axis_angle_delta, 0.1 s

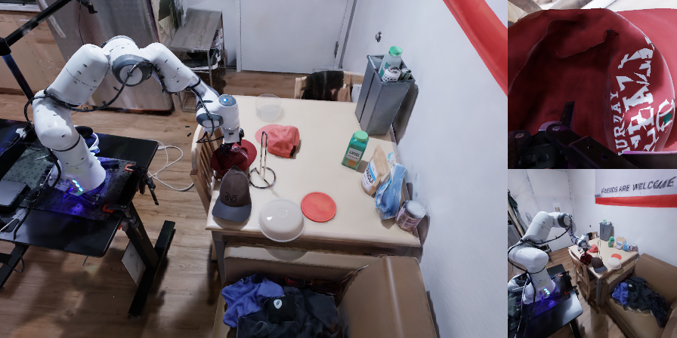R 542 342 55, 0 11 -99, 47 88 10, 88. Camera 825 -733 1253, -10 63 -77, 98 18 1

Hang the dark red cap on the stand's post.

position: 0.8 0.4 -0.7; rotation: 0.37 -0.19 0.91 1.1; gripper: 8.8
